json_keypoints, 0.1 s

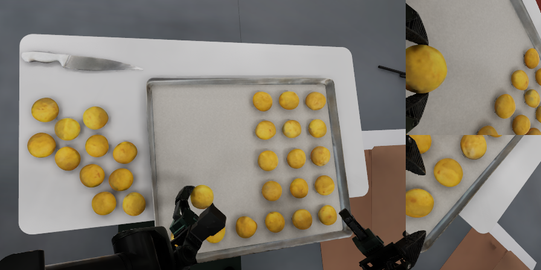R 267 -459 123, 35 -35 -87, -71 -71 0, 83. L 357 18 78, 47 -43 -77, -68 -74 0, 69. Camera 449 196 857, 11 -23 -97, -2 -97 23
{"right": {"points": [224.0, -417.1, 227.3, 302.8, -423.2, 123.5, 230.2, -495.6, 123.3]}, "left": {"points": [300.1, 69.8, 170.0, 326.5, -14.5, 77.4, 386.8, 51.2, 77.7]}}

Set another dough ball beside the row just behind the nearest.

{"right": {"points": [224.0, -416.9, 227.3, 302.9, -423.0, 123.4, 230.2, -495.4, 123.2]}, "left": {"points": [299.9, -0.7, 170.8, 324.3, -85.7, 78.9, 384.9, -23.9, 78.6]}}
